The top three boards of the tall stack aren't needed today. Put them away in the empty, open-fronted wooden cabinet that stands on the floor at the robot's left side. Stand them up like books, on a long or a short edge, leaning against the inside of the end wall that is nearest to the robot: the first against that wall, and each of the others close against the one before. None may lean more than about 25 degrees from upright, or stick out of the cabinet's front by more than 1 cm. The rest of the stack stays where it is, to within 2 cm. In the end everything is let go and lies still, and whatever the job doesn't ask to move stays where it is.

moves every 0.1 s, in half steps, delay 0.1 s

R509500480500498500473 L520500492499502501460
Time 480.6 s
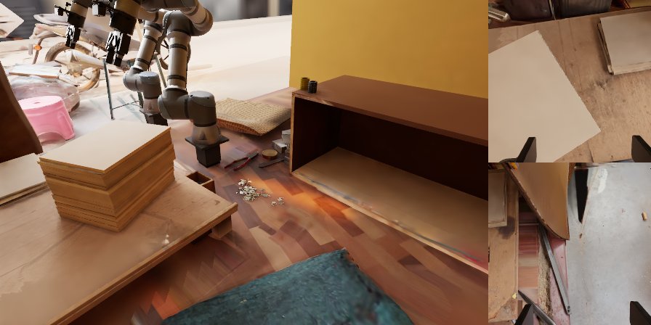C529 R271549652463588470435498576088 L386546509464588468437503578087

R517502460499496499473 L539502483497502500460
R534504422499494499473 L572506468491510503460
R549504391497492497490 L599512454484518504490
R566506354497488497487 L629522436473532509460
R578504326497486497500 L648530424461544511472
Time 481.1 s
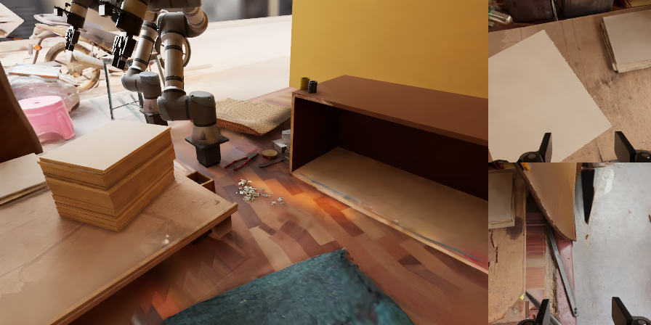C529 R276549642464588469433500574061 L396547504461586466442505581048

R564502358497488497500 L622526435464538512486
R570502344497488497500 L627530431456546514487
R575504334496488496500 L633536425451550515500
R584504315496486496500 L638546420441558517500
R591506299497484494500 L646554416437562518500
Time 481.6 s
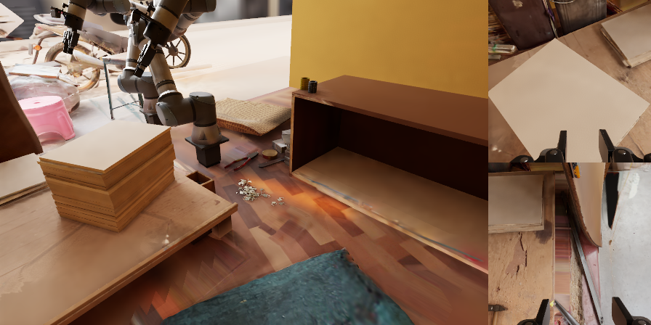C529 R286550618468588465428502570061 L415552494447575461462519590034

R597508288497482494500 L644564414430564519500
R600508285497482494500 L646574413424564519500
R603512283496482496500 L639584414420564520500
R606514283496482496500 L633592417416562519500
R609518283496484496500 L620602420412560520500
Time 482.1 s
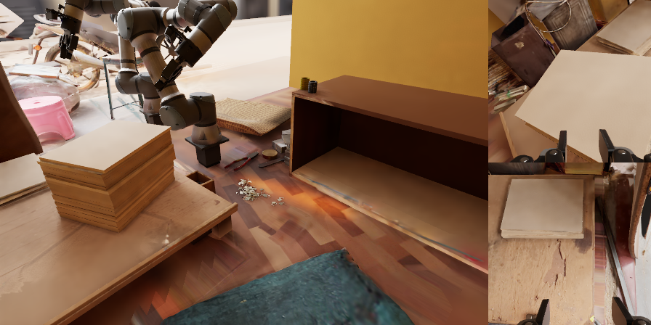C529 R301552586474589461422505563061 L433561482429557460487546588034

R610522284495484494500 L610610424410558518500
R612526286495484494500 L593616432409554520500
R613530287495482494500 L578620437409552520500
R617534289496482496500 L558616445413548518500
R619536290497482494500 L541612453416544519500
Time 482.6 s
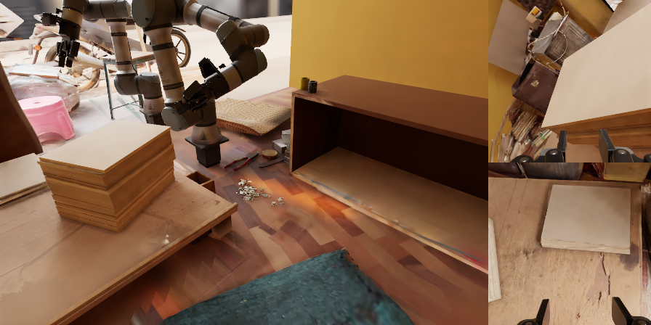C529 R317555554480588457417508556061 L447577472413532463503579561034

R621540293497484494500 L522602463423538517500
R623542295497484494500 L508592468430534516500
R623546297496484496500 L495576474439530514500
R624550302496484496500 L487564480444528514500
R621550310496484496500 L481550485451524513500
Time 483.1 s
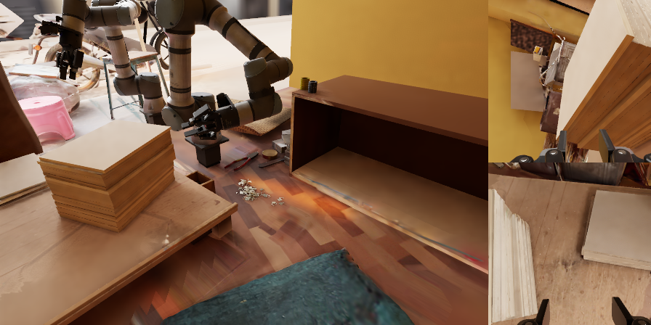C529 R335562523486588455413511548061 L449591467405512472504596527034

R618550318496484496500 L476540489456522511500
R609548332496486496500 L473528492463520510500
R603546343496486496500 L475520494469518507500
R594542357497488494500 L476512495474514505500
R586538370499490496500 L480508497480512505500
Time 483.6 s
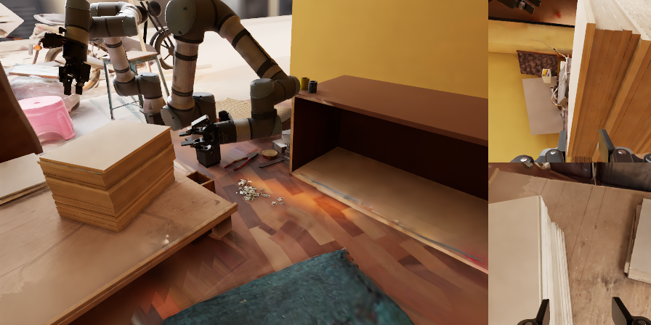C529 R351569497491587452410514542061 L446596465402502481501600506034

R576534385499490496500 L486504497486508502500
R568530398499492499500 L490502498491504503500
R558526413499492499500 L496502498
R552524424499494499500
R542518439
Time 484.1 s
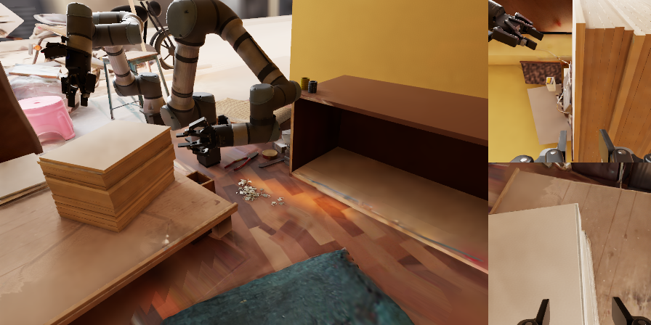C529 R361573481495587451409516537061 L444596465401500484500600500034

R534516452
R524510467
R516508479
R510504488
R506502495
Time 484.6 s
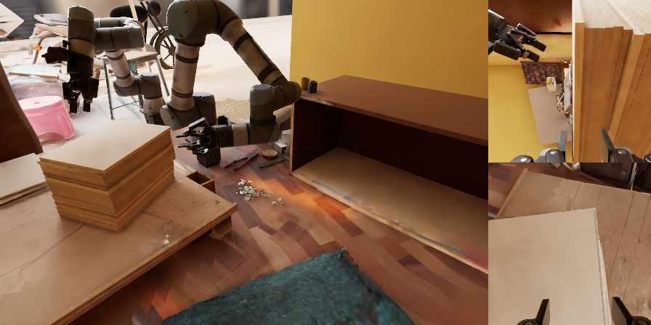C529 R365575475496587451408516536061 L444597465401500484500600500034

R504502496
hold
hold
hold
hold
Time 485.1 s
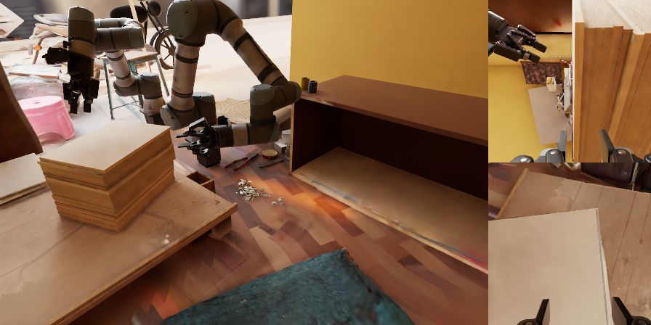C529 R366575475496587451408516536061 L444597465401500484500600500034

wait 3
R496512501501498499500
R496526501504498499500
R491542503507496496500
R489554502510496496500
R489560502510496496500
R489562502511498495500
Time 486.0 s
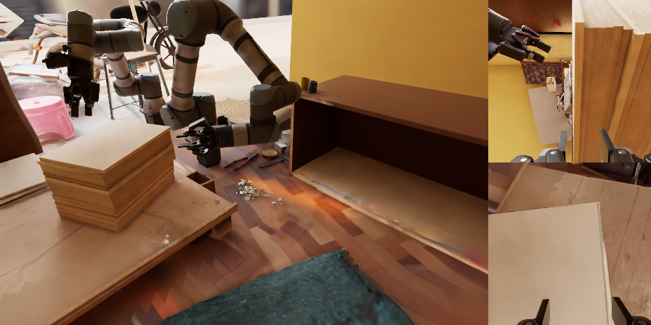C529 R365580475498588453408517535061 L444597465401500484500600500034

R489562502511498498500
R489560502511498498500
R489554502510498496500
R489550502509498497500
R491544503509498497500
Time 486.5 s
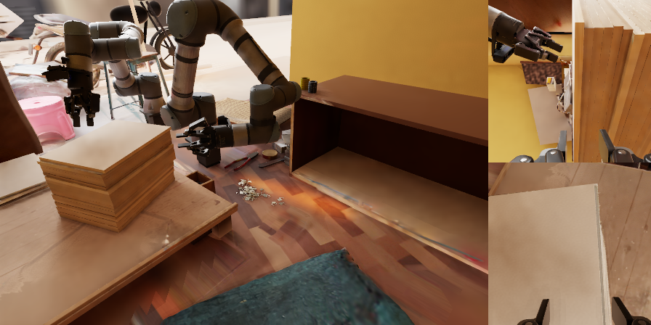C529 R364589475500591458408517535061 L444597465401500484500600500034

R491542503509498497500
R493538501507498499500
R494534500506498497500
R494528500
R496524501
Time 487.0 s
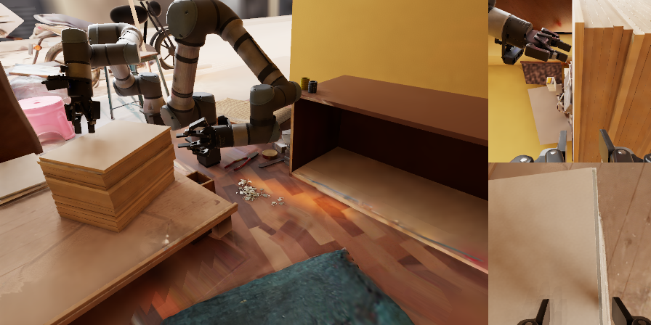C529 R364594475502592462408516535061 L444597465401500484500600500034

R497520500
R496518501503500500500
R497514500
R497510500
R497506500
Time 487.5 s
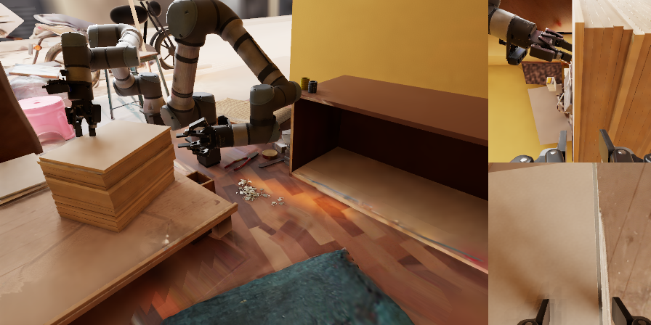C529 R364597475502593462408516535061 L444597465401500484500600500034

R497502500
R497502500
R497502500
R497502500
R497502500
R497498500
R500492500
R509492497497502500500
R516490493
R529490490493502501500 L494498500
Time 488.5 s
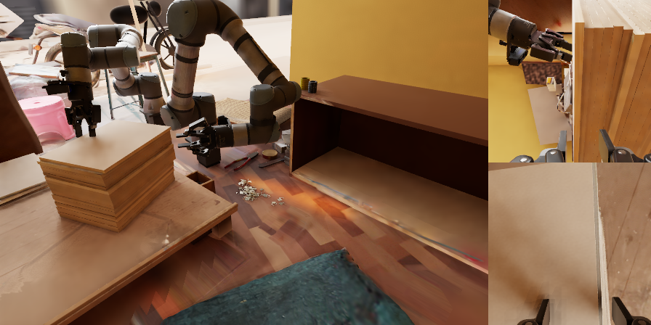C529 R364597475502593463408516535061 L444597465401500484500600500034

R539490486491500503500 L487498498
R544492483491500503500 L477498499
R547496483493500504500 L468498498
R549500482493502504500 L461498496
R553498480491502503500 L455498496
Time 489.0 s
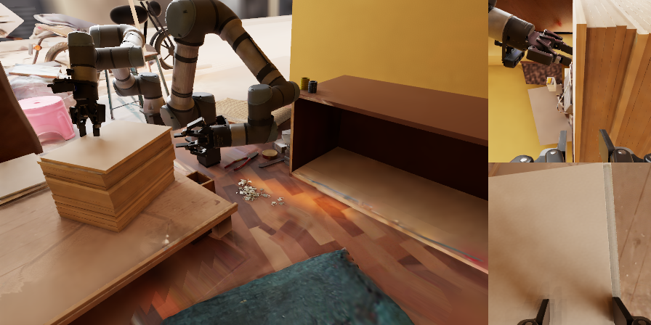C529 R369596473501591459408516535061 L441596465401500484500600500034

R553496480491502503500 L451498494
R553496480491502503500 L449500493
R553496480491502503500 L452500493
R552496482491502503500 L455500493
R544496483491500503500 L462500495
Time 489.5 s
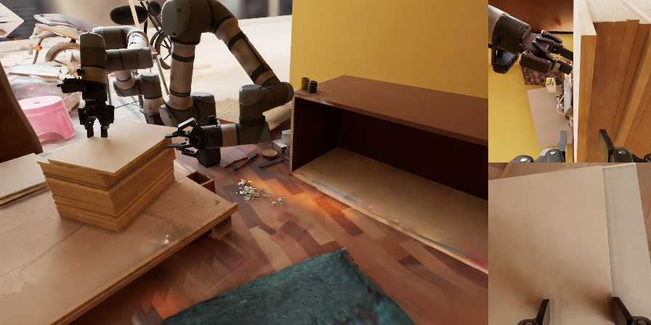C529 R377596470499590456408516535061 L434596464401500484500600500034

R540496484491500503500 L468500495
R529498490494500503500 L477500496
R520498492 L486500497
R513498496 L493500498
R509498497
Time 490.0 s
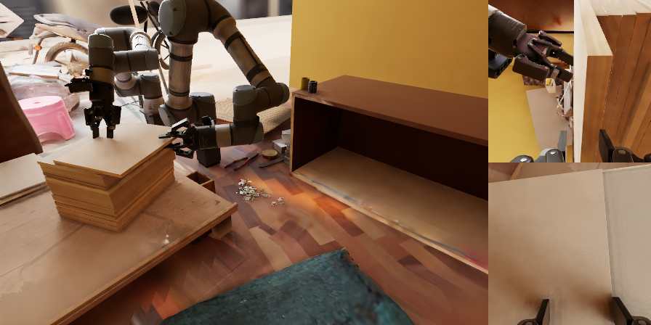C529 R381596469498588453408516535061 L430596463401500484500600500034

R504498499
R504498499
R503498500
hold
hold
hold
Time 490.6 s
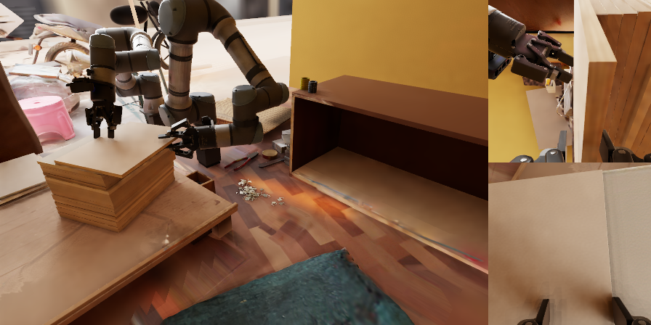C529 R382596468497588453408516535061 L430596463401500484500600500034

hold
hold
hold
hold
hold
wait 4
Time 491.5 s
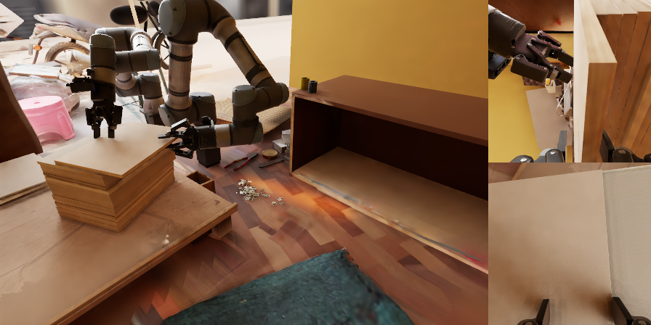C529 R382596469497588453408516535061 L430596463401500484500600500034

hold
R487490504 L500500500500500500466
R473482509501500499500 L500500500500500500466
R447476520506500497500 L500500500500500500466
R427474527507498496500
R415478533510498496500 L500498500500500500478
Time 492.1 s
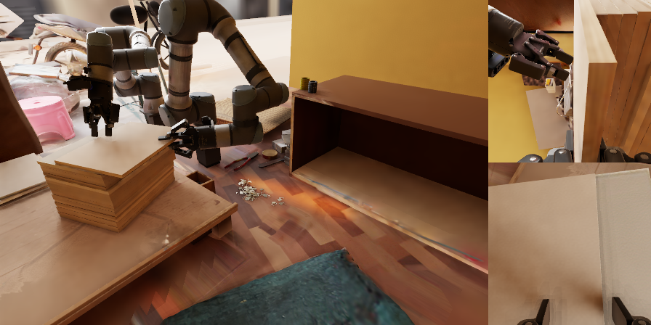C529 R378593470498589454408516535061 L430596463401500484500600500012

R408484534510498496500 L500498500500500500488
R415488533510498496500 L503486500500498500488
R423492529510498496500 L504474499500498500488
R437494523509498497500 L519456494503492500490
R450496520507498496500 L531440490506488500490
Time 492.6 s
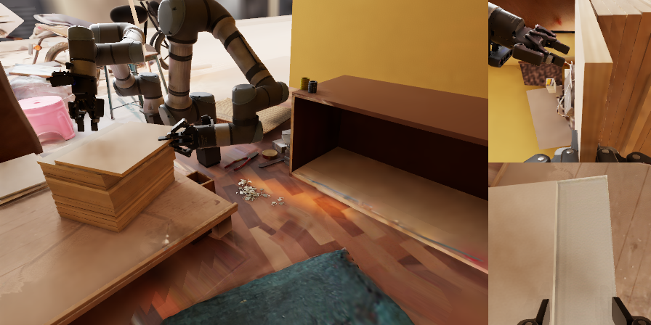C529 R365591475501591459408516535061 L430594463401500484500600500012

R466498513 L557426482510478499490
R478500509 L577416477516470499490
R489500505 L609412470524458494490
R494500503 L633410463531448493490
L660418460541438486490
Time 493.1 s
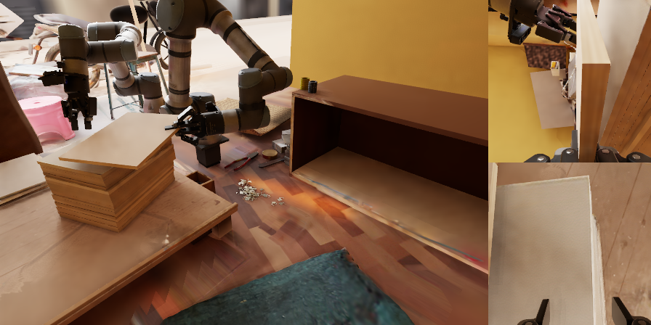C529 R361591476502592460408517535061 L441583460405503469501600509012

L678428459550430480490
L688446464557426476490
L689462468563424474490
L686480473565422472490
L685494478567422470490
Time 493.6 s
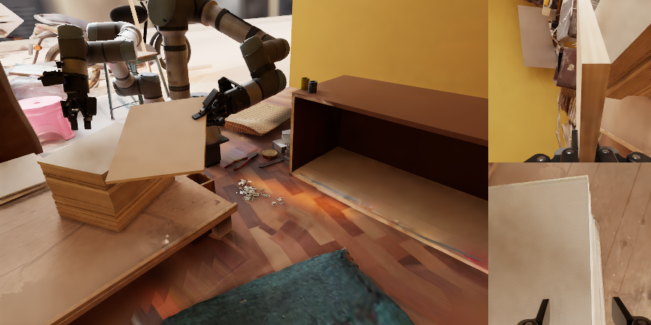C529 R361591476502592461408517535061 L467575455422525443504593536012

L682510483570418467490
L683522488573414464490
L683536493575410463490
L683546496576406461490
L678556503575402460490
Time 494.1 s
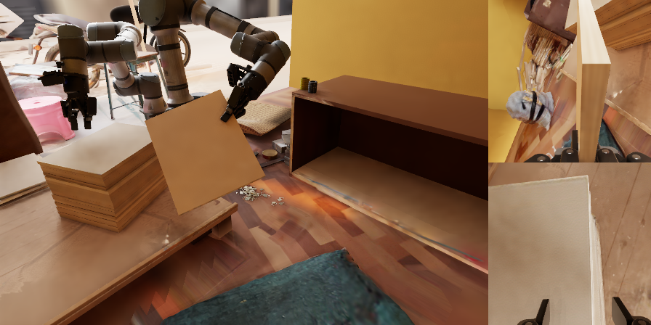C529 R361591476502592461408517535061 L488578453449556435501576565012

L672562508572402460490
L658566516566404460490
L642568523562408461490
L626572530561414462490
L613574536559418464490
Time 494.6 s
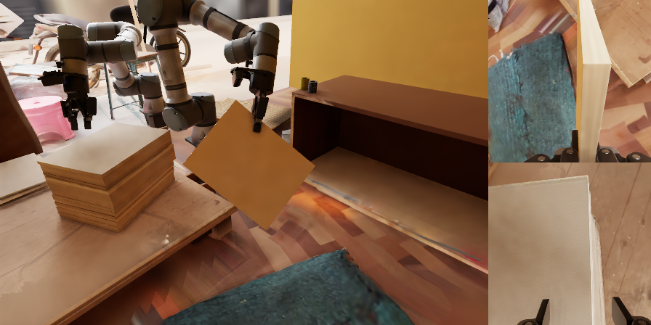C529 R361591476502592461408517535061 L512589456493586449476548584012

L599572541559422464490
L589572548558426465490
L575564551556432466490
L565558552553438469490
L554546548550448472490
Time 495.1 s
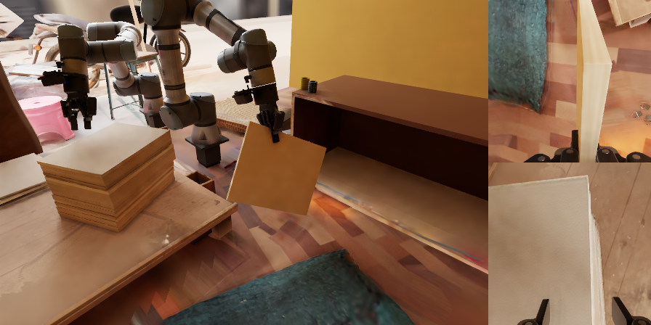C529 R361591476502592461408517535061 L525600463523595481450528582012

L545538545547454477490
L537528539542462480490
L533520535537468484490
L526512528532476487490
L522506521526480490490
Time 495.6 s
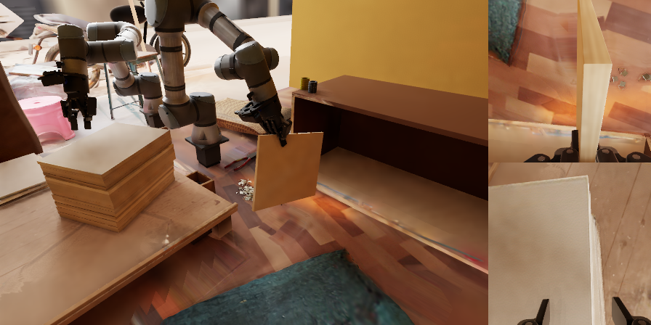C529 R361591476502592461408517535061 L531605470534593509435516575012

L515504513517486492490
L510502507510492496490
L506500503506496497490
hold
hold
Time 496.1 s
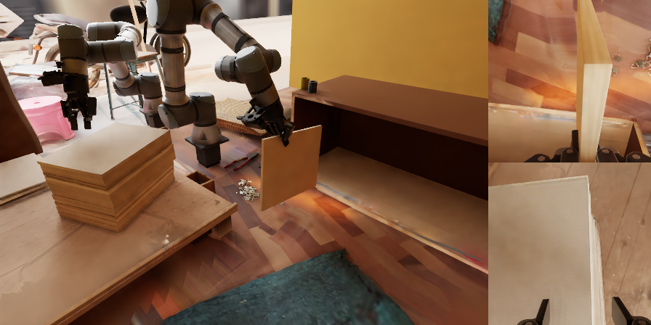C529 R361591476502592461408517535061 L533606471536591518432513572012

hold
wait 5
L507502516
L512502530
L522502559497500497490
L531500583
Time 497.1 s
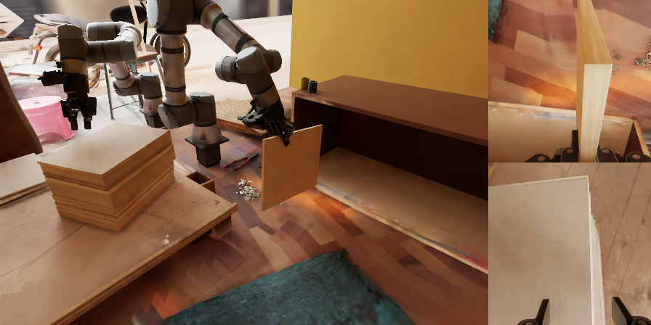C529 R361591476502592461408517535061 L534606473537591519432513572012

L542500612493502496490
L549500635493502496490
L553502647493502496490
L556502656495502494490
L554504655495502494490
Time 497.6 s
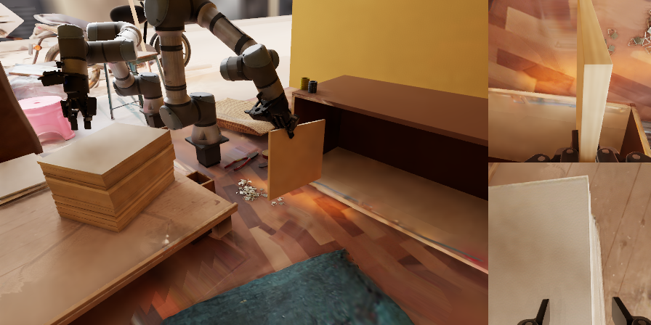C529 R361591476502592461408517535061 L541606491539591516433516572012

L552508652493502493490
L545512644493502493490
L539518639495500491490
L533520628496500493490
L531522621496500493490
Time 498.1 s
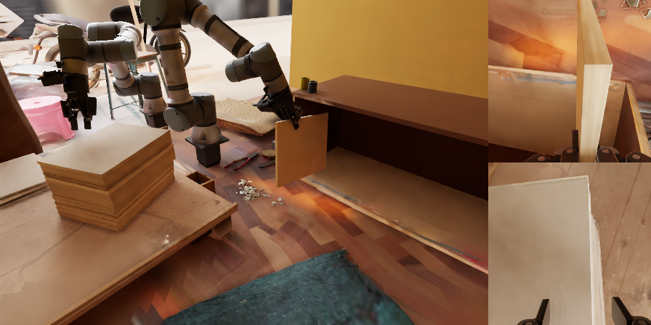C529 R361591476502592461408517535061 L548608513542590513434521572012

L528520611497500494490
L525520603497500494490
L518526590500498492490
L513532578500498489490
L507540560503496486490
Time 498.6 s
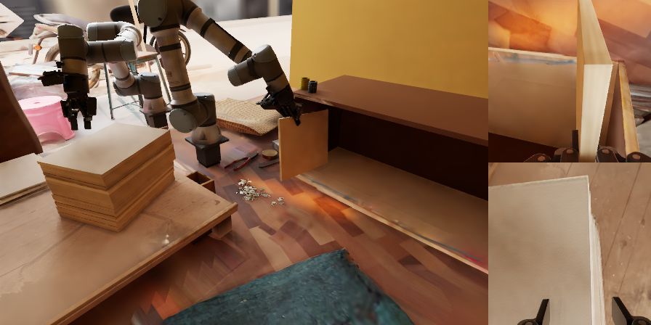C529 R361591476502592461408517535061 L552612529545588512434524572012

L500546544506496483490
L495546530508496482490
L492546521509496483490
L491538514506498486490
L493532510506498489490
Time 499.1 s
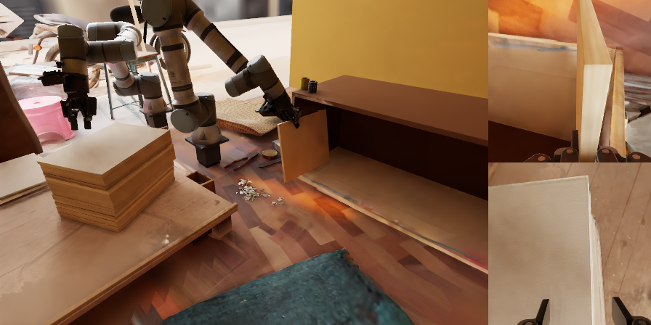C529 R361591476502592461408517535061 L552618534552584516435527571012

L494522508504498493490
L496514504
L497508503
L499504501
L499504501
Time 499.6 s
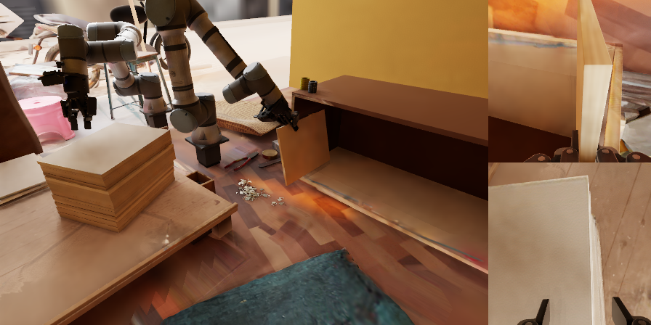C529 R361591476502592461408517535061 L552621535555582518435528571012

hold
hold
hold
L497504500
L500506500
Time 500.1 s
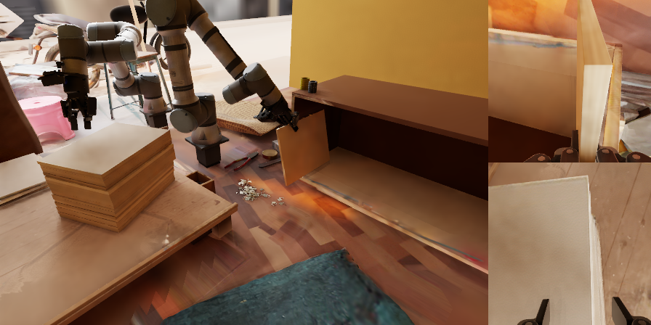C529 R361591476502592461408517535061 L552621535555582518435528571012

L500506500
L500508500
L500508500
L500508500
L500508500
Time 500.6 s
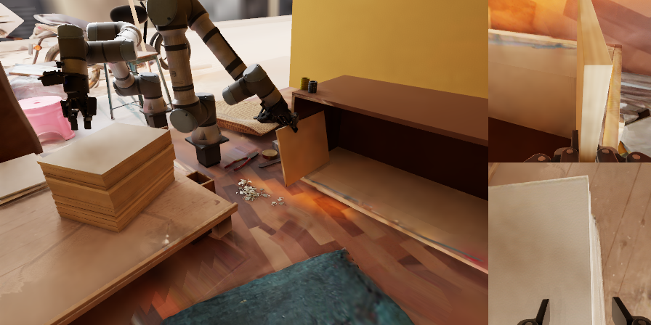C529 R361591476502592461408517535061 L552622535555582518435528571012

L500508500
L500508500
L500506500
L501506499
L501506499
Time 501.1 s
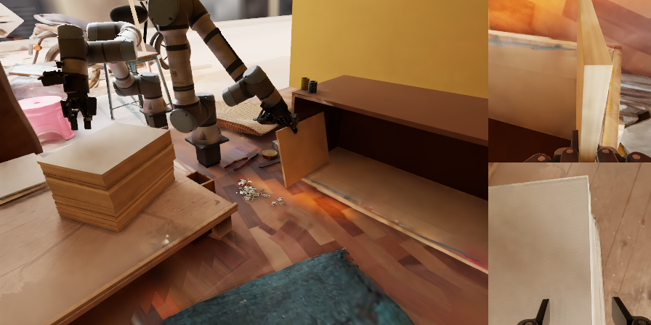C529 R361591476502592461408517535061 L552623535555582518435528571012

L501508499
L500508500
L500508500
L500508500
L500500500
